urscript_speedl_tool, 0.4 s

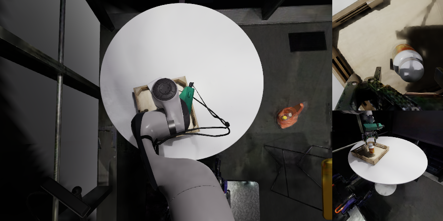R -3 808 125, 1 100 0, -25 0 -97, 88. Camera 910, 0 99 14, 100 0 0

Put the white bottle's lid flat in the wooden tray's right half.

speedl(in_tool([-0.001, 0.001, 0.000, 0.00, 0.00, 0.00]), a=5)
rq_move(0)
